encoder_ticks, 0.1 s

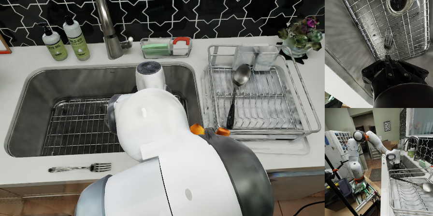R joints -6 16 -29 -130 11 140 117, 425 -304 182, -6 1 -100, 33 -94 -3, 5. Camera 134 -13 995, 35 -39 -85, -75 -66 -1
1983,2227,1718,572,2169,3637,3382,5

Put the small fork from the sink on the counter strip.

2010,2013,1694,507,2016,3535,3392,0
